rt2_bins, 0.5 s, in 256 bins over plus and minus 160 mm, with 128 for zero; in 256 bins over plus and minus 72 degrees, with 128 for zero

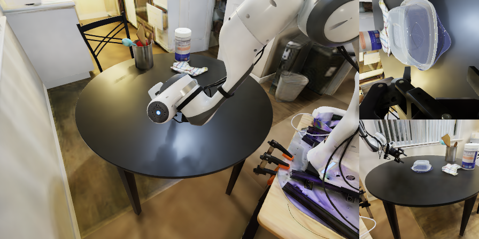R 651 128 86, 41 -76 -51, -22 46 -86, 78. Camera 208 678 631, 43 -58 -69, -79 -61 2

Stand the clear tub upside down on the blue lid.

0 128 128 128 128 128 128 0
